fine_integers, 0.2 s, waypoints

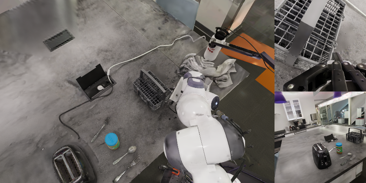R 332 -518 155, 65 -34 -68, -11 -93 36, 0. Camera 274 85 1219, 20 -42 -89, -91 -42 -1
33223,-51809,15546,25715,459,9910,15

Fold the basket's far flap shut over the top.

33209,-51046,15873,25862,368,9887,1
